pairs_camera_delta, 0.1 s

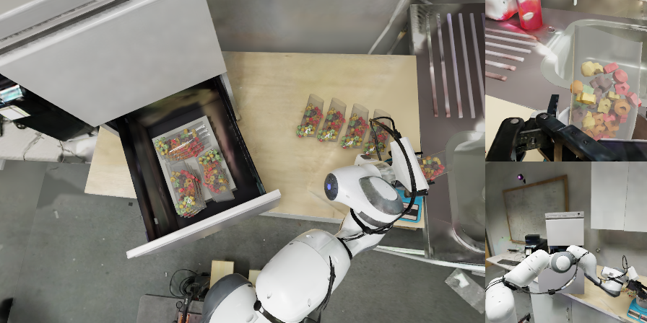R 541 20 786, 93 -12 34, 21 95 -24, 88. Camera 952, -11 -24 -96

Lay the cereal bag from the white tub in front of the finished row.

position x=-2 y=+0 z=-1 rotation rx=+0.0 ry=+0.1 rz=+0.1 grip=-1
